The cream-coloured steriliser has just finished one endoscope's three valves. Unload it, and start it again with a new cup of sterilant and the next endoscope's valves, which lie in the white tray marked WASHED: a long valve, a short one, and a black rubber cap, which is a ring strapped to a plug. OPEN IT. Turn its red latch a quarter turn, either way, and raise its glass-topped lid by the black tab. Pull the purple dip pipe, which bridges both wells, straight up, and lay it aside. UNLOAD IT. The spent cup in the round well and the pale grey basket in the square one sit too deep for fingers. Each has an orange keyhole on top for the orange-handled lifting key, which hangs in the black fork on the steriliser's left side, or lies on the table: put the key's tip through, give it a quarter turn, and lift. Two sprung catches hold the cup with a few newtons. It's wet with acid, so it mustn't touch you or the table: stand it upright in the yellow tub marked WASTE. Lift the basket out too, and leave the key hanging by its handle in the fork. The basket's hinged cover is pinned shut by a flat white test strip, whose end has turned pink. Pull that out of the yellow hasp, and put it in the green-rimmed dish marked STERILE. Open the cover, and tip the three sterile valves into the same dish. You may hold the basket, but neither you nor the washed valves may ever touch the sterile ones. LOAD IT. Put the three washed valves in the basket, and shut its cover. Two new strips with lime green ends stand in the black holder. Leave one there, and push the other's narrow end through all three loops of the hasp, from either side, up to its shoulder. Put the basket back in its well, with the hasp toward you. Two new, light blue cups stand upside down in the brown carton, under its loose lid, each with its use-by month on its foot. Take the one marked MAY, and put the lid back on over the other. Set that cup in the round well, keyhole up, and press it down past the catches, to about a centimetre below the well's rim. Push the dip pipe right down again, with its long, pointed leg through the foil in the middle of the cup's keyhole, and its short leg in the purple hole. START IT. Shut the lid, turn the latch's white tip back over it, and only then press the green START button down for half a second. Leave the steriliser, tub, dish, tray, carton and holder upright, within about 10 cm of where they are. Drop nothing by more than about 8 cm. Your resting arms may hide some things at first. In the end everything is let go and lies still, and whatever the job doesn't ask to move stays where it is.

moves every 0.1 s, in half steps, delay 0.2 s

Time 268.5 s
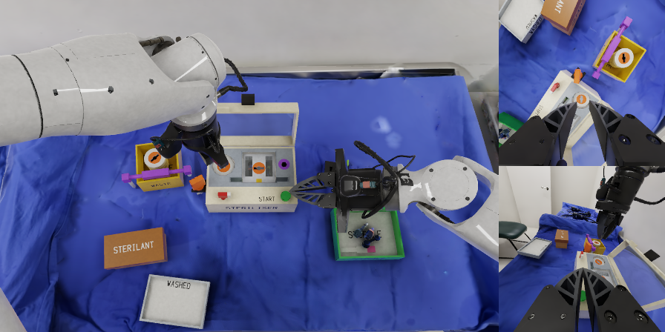C568 R522670305408539509500478598000e628615241 L479671324501600499444501583031e428565278

L486490499500536500506
L486490499500536500506e531454487
L486490499502530502505e540450486
L480488502501528506500
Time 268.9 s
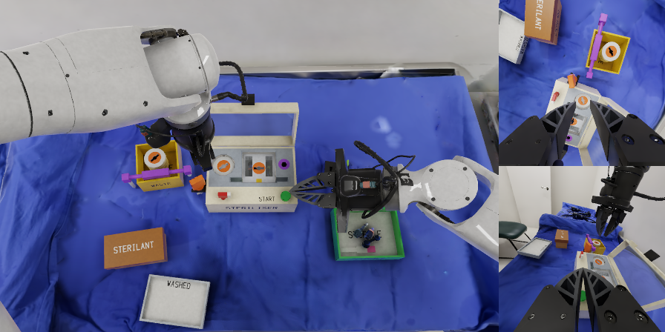C568 R522670305408539509500478598000e628615241 L478670323502600499469502595036e429561276

L490494501500516502500
L494500501
hold
hold
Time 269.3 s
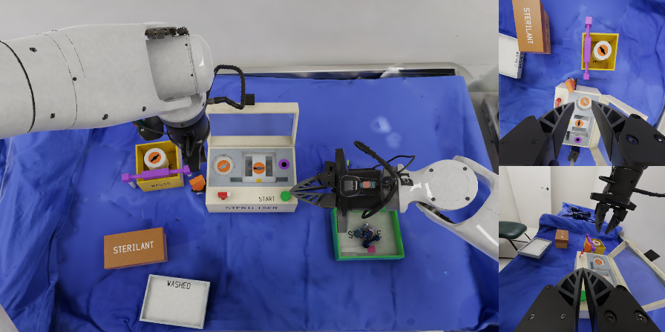C568 R522670305408539509500478598000e628615241 L476668323500600500480500598038e433556275

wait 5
L490506503e500500500
L467522507502502500500e498500498
L433542510e498498498
L403556503502504502500e496498498
L382558497502504502500e496498496
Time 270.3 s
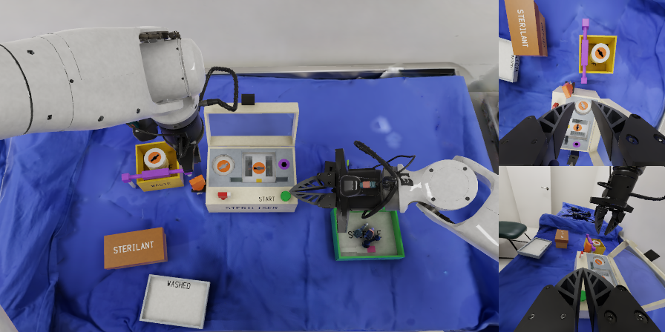C568 R522670305408539509500478598000e628615241 L470673325501600501482499598038e433556274

L373554486500504500500e496496496
L371544480498502500500e498496496
L384532473498502500500e498496496
L408518477e498496496
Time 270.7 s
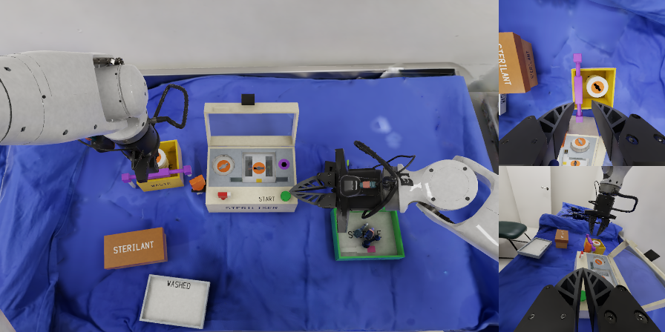C568 R522670305408539509500478598000e628615241 L446684322503600501486499599038e432555274

L441508484e498496498
L476502494e500498500
L496500500
hold
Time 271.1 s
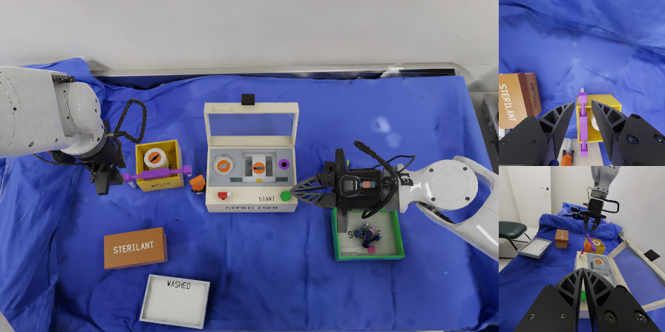C568 R522670305408539509500478598000e628615241 L433687319503600501486499599038e431555273

hold
hold
L502510502500498502490
L504522502499496506490
L506520501498498504494
